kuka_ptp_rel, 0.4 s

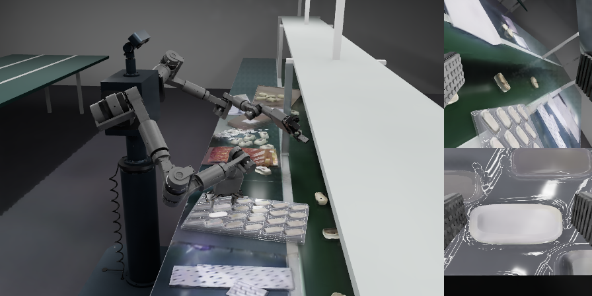R joints -64 56 67 -103 85 85 -63, 346 -206 25, -19 49 -85, 94 35 -1, 76. L joints 32 73 -37 -76 -35 7 -79, 662 18 247, 55 -83 -13, -46 -43 78, 79. Camera 504 -1776 834, -9 93 -34, 99 10 0

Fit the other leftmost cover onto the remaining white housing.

R: PTP_REL {A1 0.00, A2 -0.41, A3 0.37, A4 -0.14, A5 0.39, A6 -0.12, A7 -0.03}
R: GRIP(67.8)
L: GRIP(80.6)
